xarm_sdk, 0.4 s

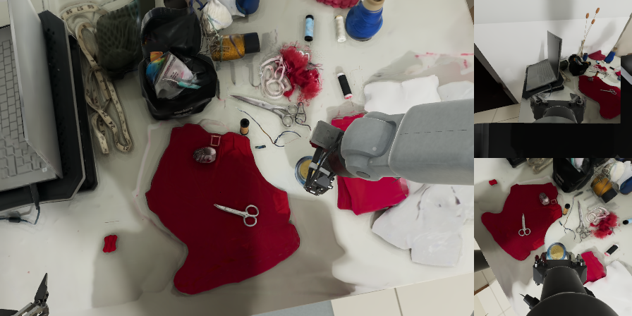R 407 -210 55, 12 17 -98, 83 -55 1, 62. L 292 337 208, 78 -20 -59, -26 -97 -1, 89. Camera 159 -9 1215, 25 -5 -97, -18 -98 0
right.set_servo_cartesian([406.6, -209.7, 55.3, 179.6, -12.3, 56.6])
right.set_gripper_position(591)
left.set_servo_cartesian([292.0, 337.0, 207.7, -179.3, -53.7, -15.6])
left.set_gripper_position(850)

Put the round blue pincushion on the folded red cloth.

right.set_servo_cartesian([403.5, -217.1, 63.2, 179.7, -12.1, 54.9])
right.set_gripper_position(493)
